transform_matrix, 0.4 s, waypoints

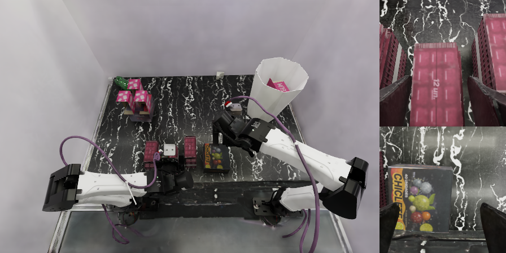R 237 -88 188, 61 2 -80, 5 -100 1, 92. L 183 154 117, 95 5 -31, 5 -100 -1, 66. Camera -103 45 850, 51 4 -86, 3 -100 -2
right matrix: 0.794 0.049 0.605 0.237 0.045 -0.999 0.022 -0.088 0.606 0.010 -0.796 0.188; gripper: 0.092
left matrix: 0.307 0.049 0.950 0.183 0.001 -0.999 0.051 0.154 0.952 -0.014 -0.307 0.117; gripper: 0.066

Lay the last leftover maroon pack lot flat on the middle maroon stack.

right matrix: 0.794 0.049 0.605 0.237 0.044 -0.999 0.022 -0.088 0.606 0.009 -0.796 0.188; gripper: 0.093
left matrix: 0.311 0.043 0.949 0.180 -0.005 -0.999 0.046 0.154 0.950 -0.019 -0.311 0.143
